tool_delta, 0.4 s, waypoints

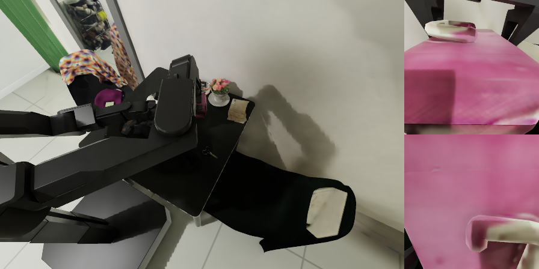R -34 588 524, 3 99 16, -5 -15 99, 88. L -102 630 519, 99 8 6, 6 0 -100, 96. Camera 805, 0 85 52, 100 0 0

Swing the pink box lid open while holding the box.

R501499500500500500472 L500500500500500499464
